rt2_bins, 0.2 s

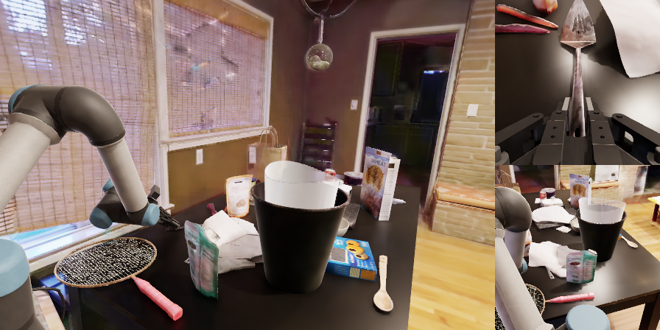R 562 353 26, 68 -35 -65, -46 -89 0, 15. Camera 8 -598 523, 70 68 -22, 71 -71 3

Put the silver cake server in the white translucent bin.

0 127 128 167 129 130 126 254
